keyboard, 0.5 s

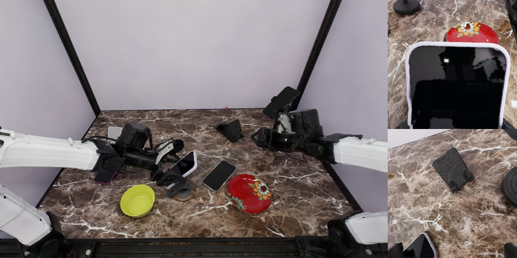R 257 490 512, -35 58 73, 92 37 15, 95. L -58 507 390, 83 54 12, 16 -3 -99, 77. Camera 635, -1 65 76, 100 2 0

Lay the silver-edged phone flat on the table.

L> a1 r1 w1 x41
